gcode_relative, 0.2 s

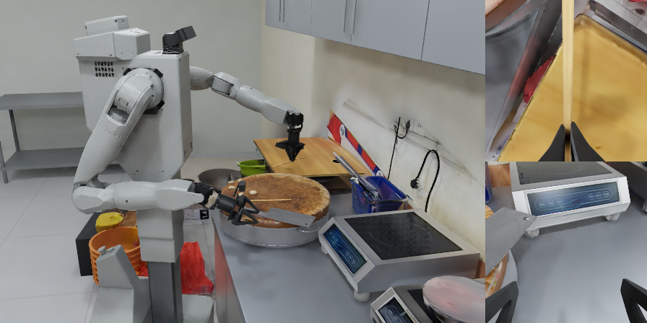R 440 -250 199, 93 0 -37, 1 -100 2, 89. L 567 440 177, -3 -2 -100, -71 71 0, 5. Camera 563 -1684 935, -11 93 -34, 99 12 0

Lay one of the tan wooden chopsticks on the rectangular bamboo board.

T2 G91 G1 X7.1 Y27.0 Z-3.2 A-0.4 B-0.3 C2.2 S0.0
